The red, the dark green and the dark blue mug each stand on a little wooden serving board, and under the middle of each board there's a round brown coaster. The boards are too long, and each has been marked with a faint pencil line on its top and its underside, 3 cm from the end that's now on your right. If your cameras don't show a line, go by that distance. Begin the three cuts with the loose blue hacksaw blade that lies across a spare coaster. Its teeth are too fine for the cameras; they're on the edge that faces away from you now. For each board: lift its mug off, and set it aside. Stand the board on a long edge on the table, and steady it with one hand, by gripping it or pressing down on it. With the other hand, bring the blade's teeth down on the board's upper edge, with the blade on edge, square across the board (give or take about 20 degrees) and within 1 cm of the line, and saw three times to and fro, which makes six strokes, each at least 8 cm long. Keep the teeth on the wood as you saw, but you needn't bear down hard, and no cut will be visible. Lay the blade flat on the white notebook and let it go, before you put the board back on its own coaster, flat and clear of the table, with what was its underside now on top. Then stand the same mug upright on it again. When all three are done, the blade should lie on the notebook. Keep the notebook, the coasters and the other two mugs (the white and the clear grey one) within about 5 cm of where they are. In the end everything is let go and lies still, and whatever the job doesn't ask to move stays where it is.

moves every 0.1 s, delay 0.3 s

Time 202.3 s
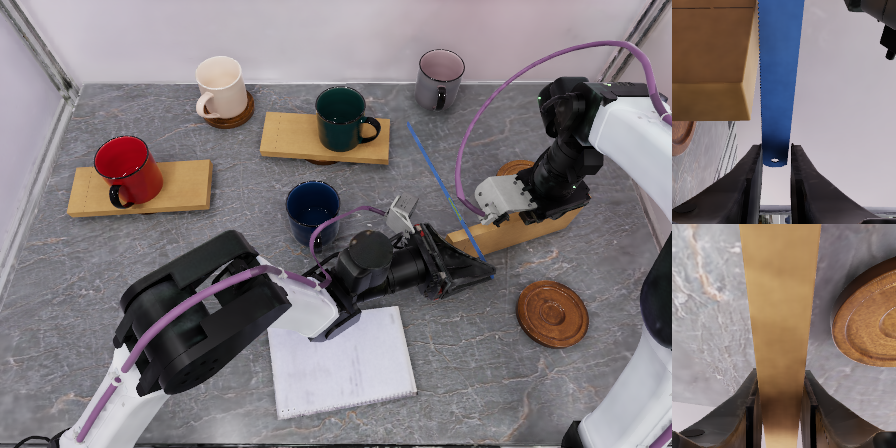C561 R582663346502600500468500595016 L553655319595504532504400501012

R503510496 L512487447499501496490
R503510496 L507485460498501496490
R503510496 L504483471498501495490
R503510496 L498479490498501494490
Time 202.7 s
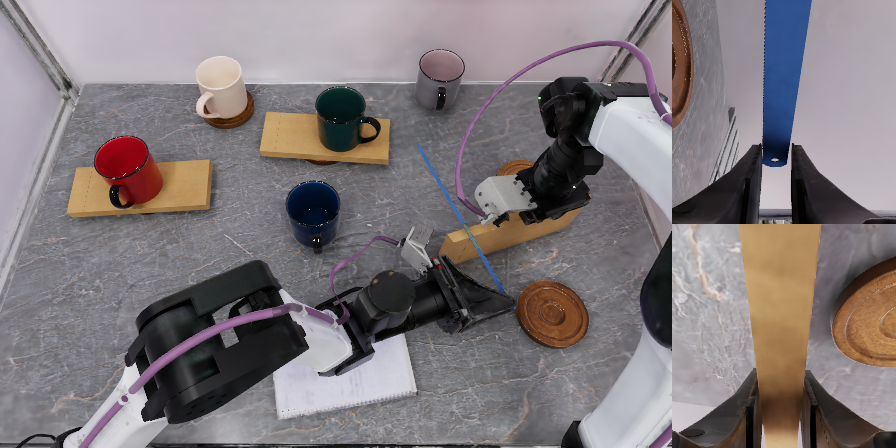C561 R582663346502600500468500595016 L559657306594505534505400500012

R503510496 L494478502497502494490
R503510496 L489478517497503494490
R503510496 L486478527497504494490
R503510496 L482477541497503494490
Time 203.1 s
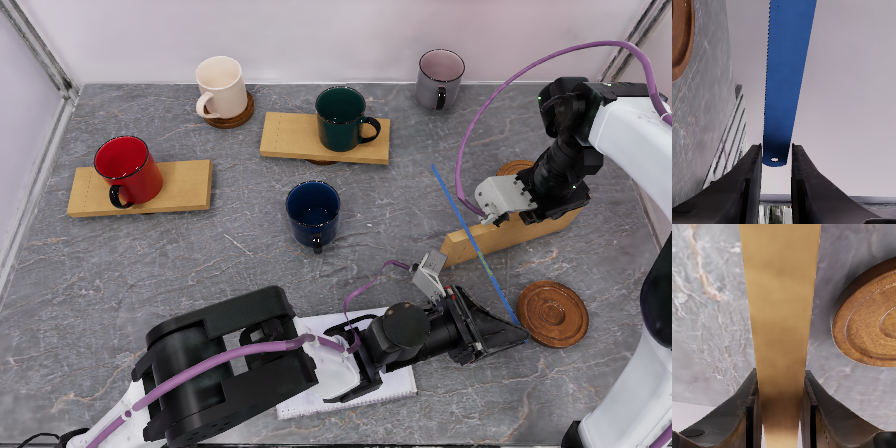C561 R582663346502600500468500595016 L561659297594506532507400499013

R503510496 L480477553497500495490
R503510496 L481475557497498494490
R503510496 L482473558497497493490
R503510496 L487482546497497494490
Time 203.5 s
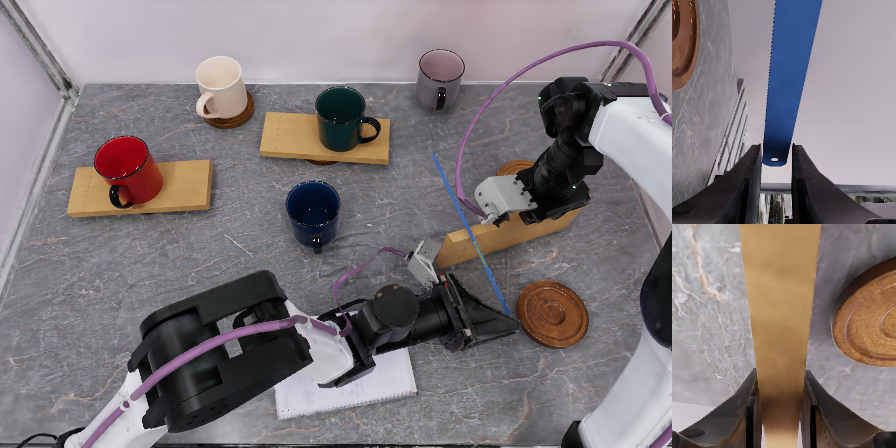C561 R582663346502600500468500595016 L558659302596506528507400499013

R503510496 L490493534497497495490
R503510496 L495497519498498496490
R503510496 L497497510498498497490
R503510496 L497497508498498498490
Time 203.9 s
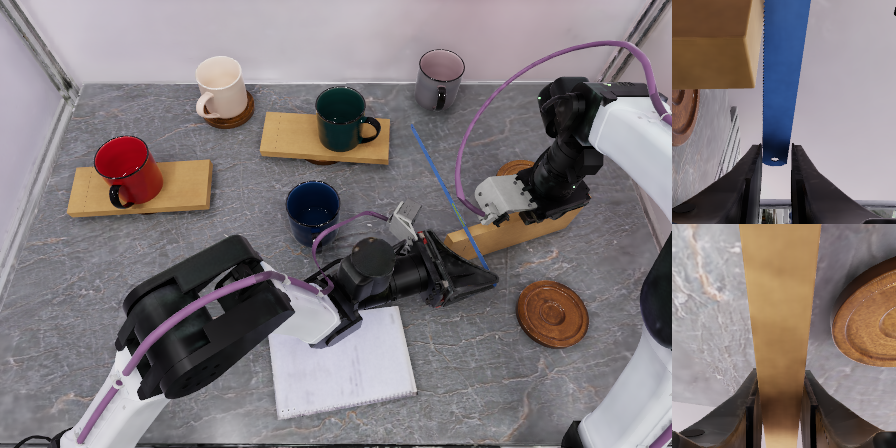C561 R582663346502600500468500595016 L553656317595504530504400500012

R503510496 L497497508497498498490
R503510496 L497498508497498498490
R503510496 L497498508497498498490
R503510496 L497498508498498499490
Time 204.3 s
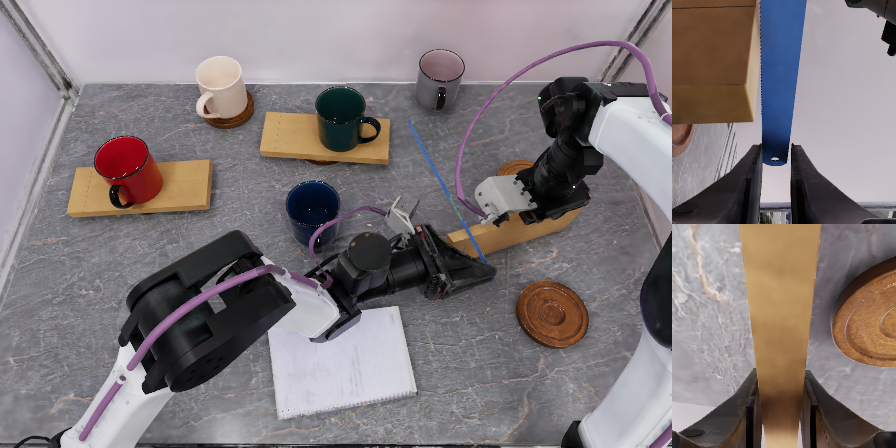C561 R582663346502600500468500595016 L553656319595502530502400499012

R503510496 L497498508
R503510496 L497499507
R503510496 L497499506
R503510496 L497499506
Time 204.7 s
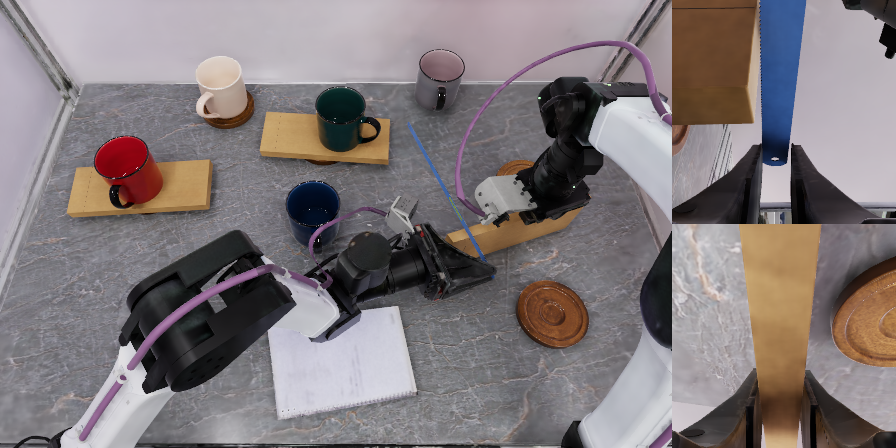C561 R582663346502600500468500595016 L553655319595501530501400501012

R503510496 L498500506
R503510496 L498500505
R503510496 L498500505
R503510496 L498500504
R503510496 L499500503
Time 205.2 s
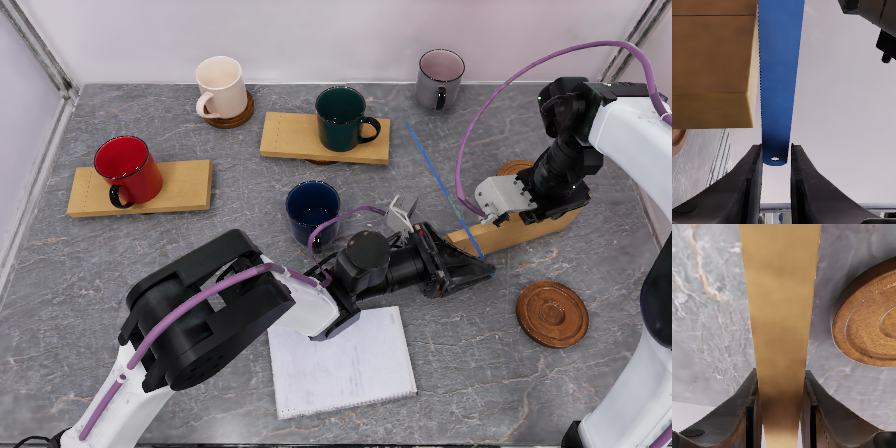C561 R582663346502600500468500595016 L552655320595501530501400501012

R503510496 L499500502
R503510496 L499500502
R503510496 L499500502
R503510496 L499481502504499495490
R503510496 L500462503507499490490
R503510496 L498446502510499487490
R503510496 L496430499512499484490
R503510496 L493424489512500484490
R503510496 L489417479512500484490
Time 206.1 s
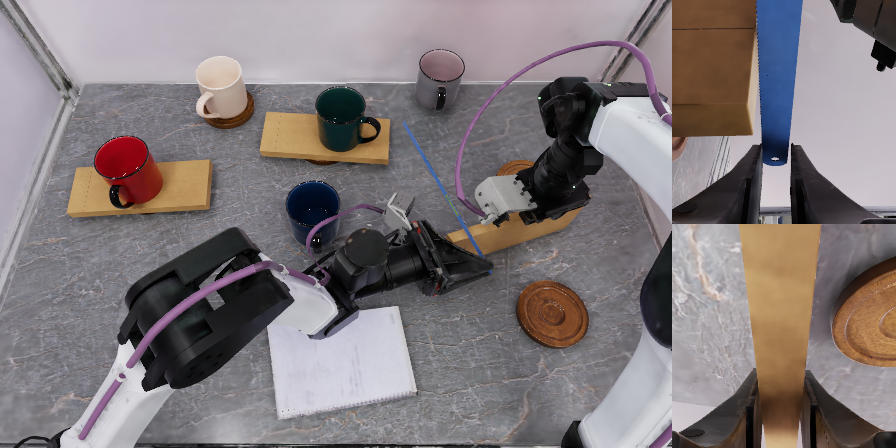C561 R582663346502600500468500595016 L552655321595501531501400501012

R503510496 L484414464512501484490
R503510496 L482414453513502485490
R503510496 L476428447516503492490
R503510496 L472442444519504499490
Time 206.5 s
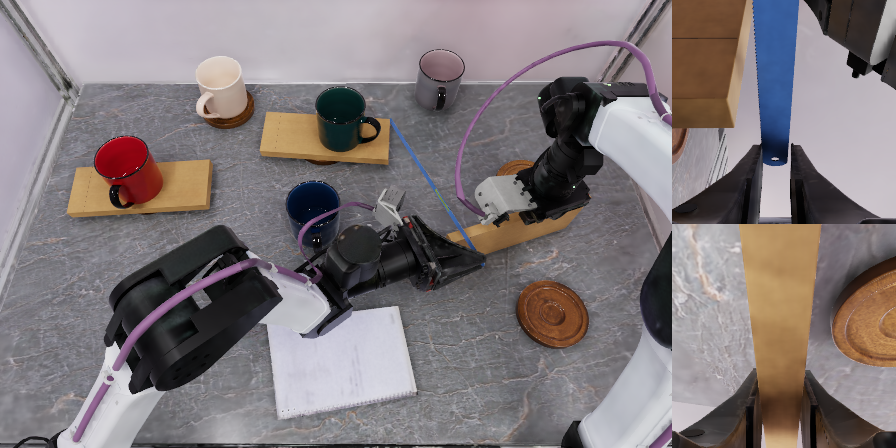C561 R582663346502600500468500595016 L548652323593502536501400502012

R503510496 L460461451525504511490
R503510496 L451474461530504520490
R503510496 L440485468534507529490
R503510496 L435494472535510534490
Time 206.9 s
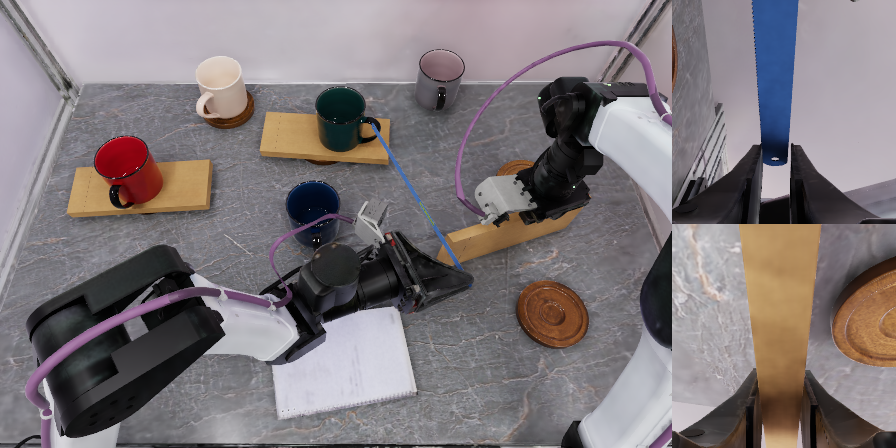C561 R582663346502600500468500595016 L539646310593508536508400499012

R503510496 L430501477535514537490
R503510496 L427509480533516539490
R503510496 L427514480530520539490
R503510496 L427516479528524539490
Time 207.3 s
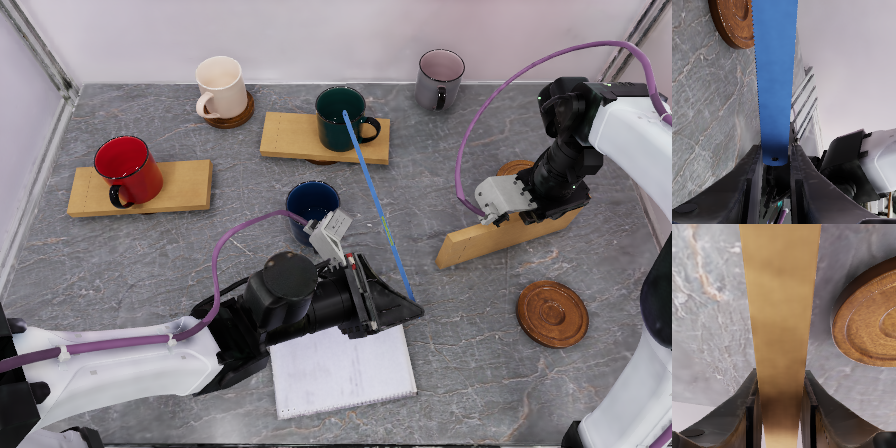C561 R582663346502600500468500595016 L520645301588530536540411478012

R503510496 L432515482526527537490
R503510496 L439511486524530536490
R503510496 L455504492522534533490
R503510496 L469496498521536531490
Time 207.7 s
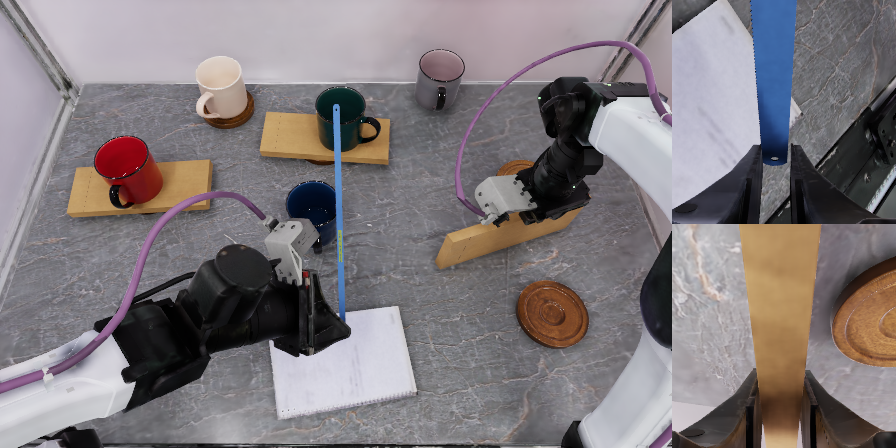C561 R582663346502600500468500595016 L496652296573558535568441456012

R503510496 L484493502519539528490
R503510496 L492497504516541529490
R503509496 L498501503513544528490
R503510496 L502501503511546527490
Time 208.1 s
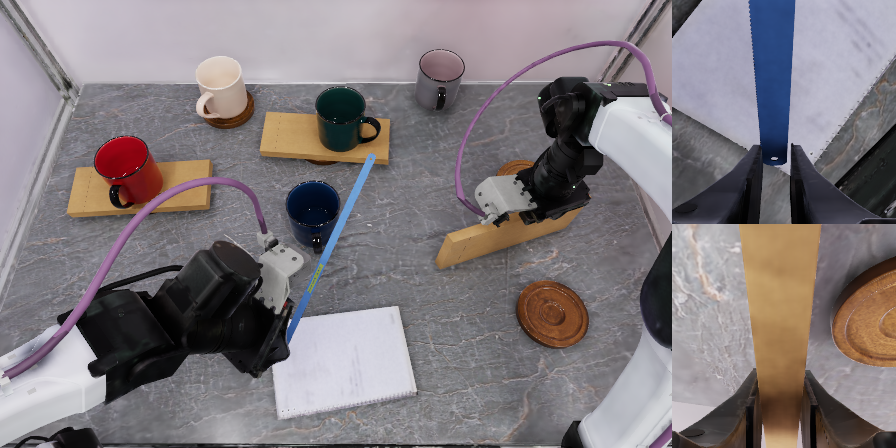C561 R582663346502600500468500595016 L478659292551582525570476433012

R503510496 L507502504509543522490
R503510496 L511504505508540517490
R503510496 L517508506507532509490
R503510496 L522511506506525503490
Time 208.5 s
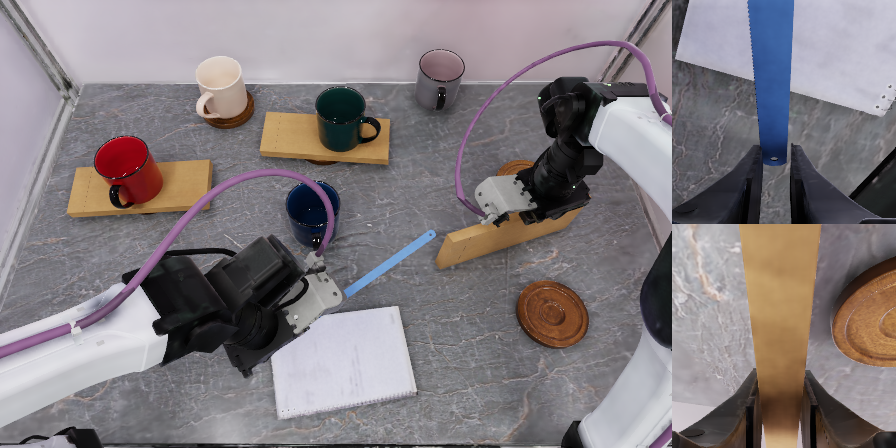C561 R582663346502600500468500595016 L472664292524596512545499411012

R503510496 L527512508506517496490
R503510496 L530512508506511491490
R503510496 L520514502503508493490
R503510496 L508517494499506497490
